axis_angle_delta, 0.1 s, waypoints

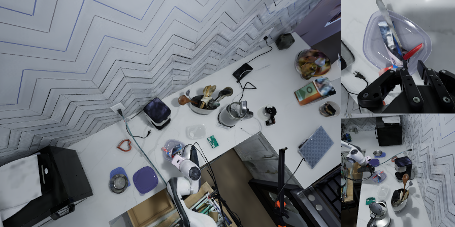R 442 -183 94, 35 3 -94, -85 42 -31, 26. Camera 426 -112 1348, 24 -18 -95, -60 -80 0

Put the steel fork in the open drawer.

position: 2.3 -2.9 -0.5; rotation: -0.67 0.65 0.35 25.9; gripper: 2.6
